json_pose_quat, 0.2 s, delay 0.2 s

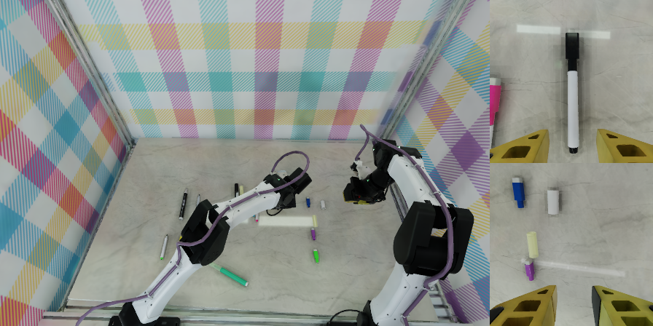R 368 -324 129, 8 26 -96, 1 -97 -26, 23. L 417 -90 45, 48 0 -88, 5 -100 3, 32. Camera -80 4 868, 63 3 -77, 3 -100 -2
{"right": {"position": [0.368, -0.324, 0.129], "rotation": [0.131, -0.991, 0.002, -0.042], "gripper": 0.023}, "left": {"position": [0.417, -0.090, 0.045], "rotation": [0.009, 0.968, 0.029, 0.249], "gripper": 0.032}}

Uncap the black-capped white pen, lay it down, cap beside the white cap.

{"left": {"position": [0.416, -0.092, 0.027], "rotation": [0.012, 0.970, 0.034, 0.240]}}
